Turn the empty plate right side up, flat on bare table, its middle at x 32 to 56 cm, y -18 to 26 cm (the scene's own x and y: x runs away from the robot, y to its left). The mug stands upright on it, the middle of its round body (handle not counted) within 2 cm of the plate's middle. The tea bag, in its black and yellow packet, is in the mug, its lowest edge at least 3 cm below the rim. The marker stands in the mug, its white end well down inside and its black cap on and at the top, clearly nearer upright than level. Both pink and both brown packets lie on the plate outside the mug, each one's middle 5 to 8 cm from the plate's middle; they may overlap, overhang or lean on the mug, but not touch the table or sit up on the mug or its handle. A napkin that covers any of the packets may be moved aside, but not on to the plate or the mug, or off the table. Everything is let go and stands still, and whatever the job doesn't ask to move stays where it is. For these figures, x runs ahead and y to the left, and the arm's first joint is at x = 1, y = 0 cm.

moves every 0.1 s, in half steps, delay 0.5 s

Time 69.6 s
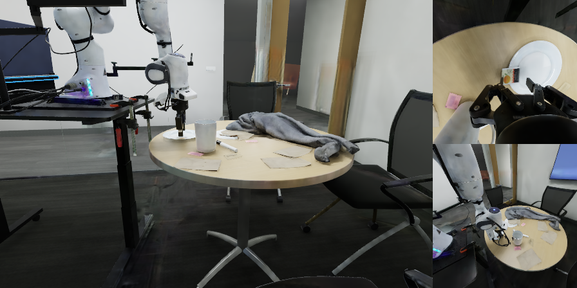C517 R460577532499598517501483598062e421412516

R525512491561498492492
R528516496557500492489
R531514500550500492500
R532510501540500491500
R533506503532500491500
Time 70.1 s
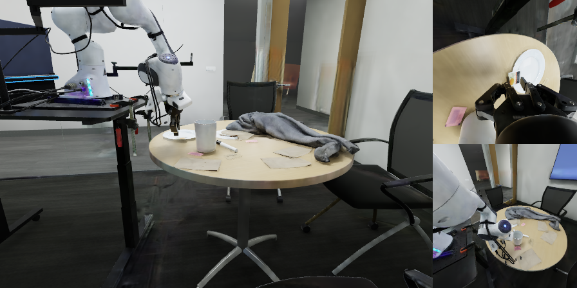C517 R456574524496586551502449586035e398421487

R531504504528500492500
R527498502523500492500
R526496500521500492500
R522492498518502491500
R521488496516502492500
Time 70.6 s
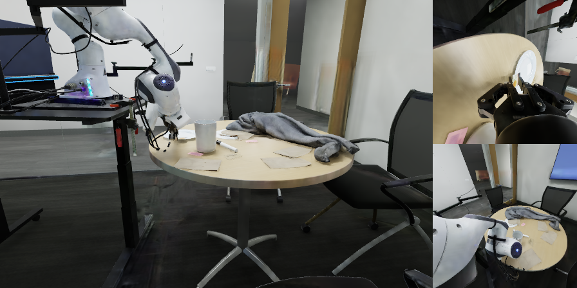C517 R456579523496572570502430572024e389435477

R519484497512502492500
R518484495509500492500
R518484495509500492500
R518484495509500492500
R516484495507500493500
